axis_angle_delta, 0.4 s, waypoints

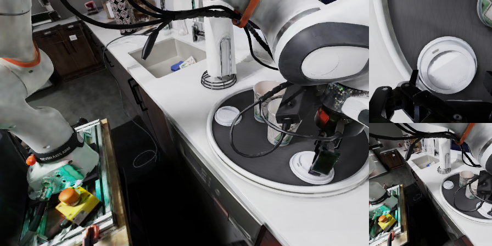R 588 -389 54, -1 0 -100, 85 53 0, 88. Camera 253 -518 447, 21 72 -67, 90 -41 -15

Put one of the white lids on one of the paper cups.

position: -0.1 0.1 -1.8; rotation: 0.68 -0.72 0.14 0.1; gripper: 8.8
